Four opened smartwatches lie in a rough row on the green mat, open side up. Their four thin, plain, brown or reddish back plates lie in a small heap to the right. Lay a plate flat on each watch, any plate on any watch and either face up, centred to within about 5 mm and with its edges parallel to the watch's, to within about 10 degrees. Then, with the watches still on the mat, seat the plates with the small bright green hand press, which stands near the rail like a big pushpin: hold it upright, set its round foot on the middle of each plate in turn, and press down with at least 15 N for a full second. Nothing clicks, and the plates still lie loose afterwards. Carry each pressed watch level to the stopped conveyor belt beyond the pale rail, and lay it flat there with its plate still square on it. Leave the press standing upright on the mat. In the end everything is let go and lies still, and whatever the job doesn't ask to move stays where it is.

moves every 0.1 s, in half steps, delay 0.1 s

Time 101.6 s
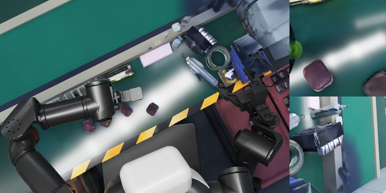C588 R578805285470558575593500538093e579795166 L468842257506600501521500402021e404750228

L504498502
hold
hold
hold
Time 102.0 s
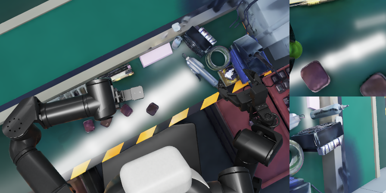C588 R578805285470558575593500538093e579795166 L468842257506600502521500402021e406750229

hold
L505502507e510502508
L516506526501496502490e524504517
L533512548501492502490e544510528
L550514565500488500490e564512536
L563516573502484499490e575514538
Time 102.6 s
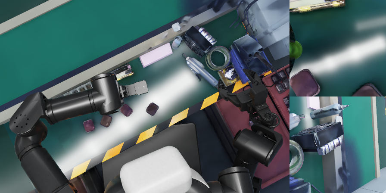C588 R578805285470558575593500538093e579795166 L475845267505600502528501404021e416752234

L573518573502482499490e587514537
L581518568500482497490e595514534
L580516559500482497490e594510527
L574514546499484498490e590508520
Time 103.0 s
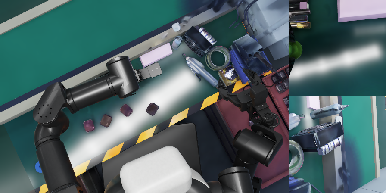C588 R578805285470558575593500538093e579795166 L490848280506600504539501408021e432754240

L566512535497486500490e581506514
L552508522499490498490e565502509
L532504511499494498490e537502504
L512502504e516500501
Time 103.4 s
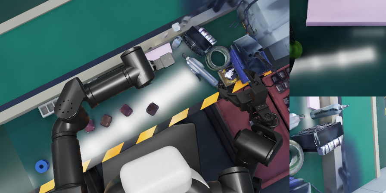C588 R578805285470558575593500538093e579795166 L499849284506600503545500411021e443754242

L504500502
L501500502
hold
hold
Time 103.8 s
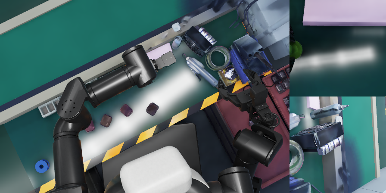C588 R578805285470558575593500538093e579795166 L499849284506600503545500411021e444755242

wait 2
L498510501
L500520500
L498522497
L499520496e503490505
L500512497500500500516e502486506
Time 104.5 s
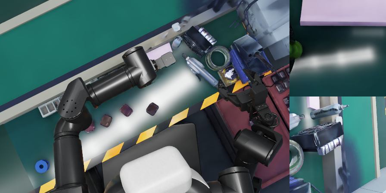C588 R578805285470558575593500538093e579795166 L500853283508600502545499411021e444755242

L493504505501500502516
L494500502501500502514
L497500500500500500506
hold
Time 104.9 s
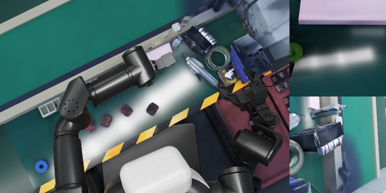C588 R578805285470558575593500538093e579795166 L499853284507600503545500411036e444753242

hold
hold
hold
L500488500
L500476500
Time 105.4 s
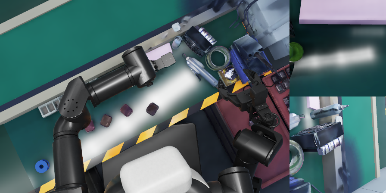C588 R578805285470558575593500538093e579795166 L499852284507600503545499411036e444753243

L500480503
L500478503500500500524
L498474501498500501524e498468511
L501468504500500500519e498460514
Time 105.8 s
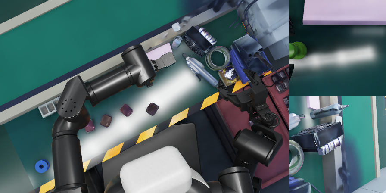C588 R578805285470558575593500538093e579795166 L500847283507600501545498411056e443750243

L492480510504500502507
L496484505
L497480500
L500484503e500476507
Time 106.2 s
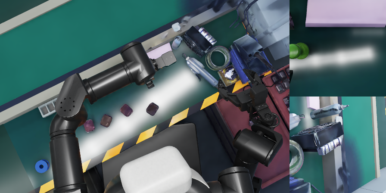C588 R578805285470558575593500538093e579795166 L499844284507600503545499410060e442746245

L500492503e502480506
L492500506
hold
hold
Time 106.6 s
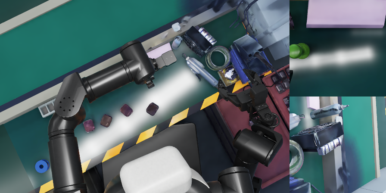C588 R578805285470558575593500538093e579795166 L499843284507600503545500411060e442744245

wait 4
L504500502502502499500e501498502
L512502511508512497500e496492501
L522502514514528495500e487486502
L529504507517542493500e480480502
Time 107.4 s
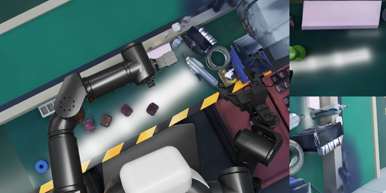C588 R578805285470558575593500538093e579795166 L503843287511599509533505406060e440742246

L536506485516556491500e472474502
L535510449509566491500e467470501
L527514410503574493500e466470500
L512518377495576496500e464470498
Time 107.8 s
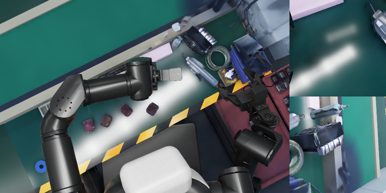C588 R578805285470558575593500538093e579795166 L511845275522597507486510401060e435737246

L491520355487572499500e466470497
L475516356484564501500e471474496
L468512381485550503500e476480497
L475506422490530502500e486488498
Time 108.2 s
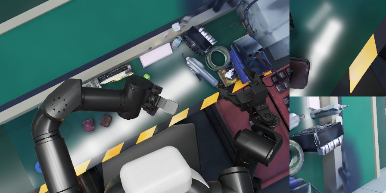C588 R578805285470558575593500538093e579795166 L508847250521597488448501415060e430732245

L487502468496510501500e492494499
L495500493
hold
hold
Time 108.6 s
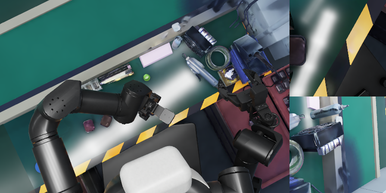C588 R578805285470558575593500538093e579795166 L507848248520597487446500416060e430732245

hold
L499512498
L499524498
L499530498
L502528499
L503524500
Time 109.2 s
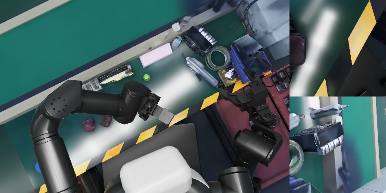C588 R578805285470558575593500538093e579795166 L506852248521597486446500416060e430735245

L500524500e497530495
L500514500500502500494e494524495
L502506499500500500494
L503500505502498499489
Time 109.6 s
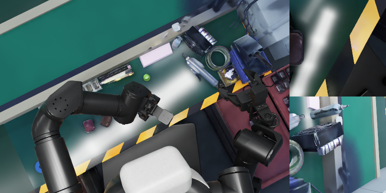C588 R578805285470558575593500538093e579795166 L506855247520597486445499416056e430738244

L502500503500498500489
L501500502500500500489
L501500502500500500489
L501500502500500500494
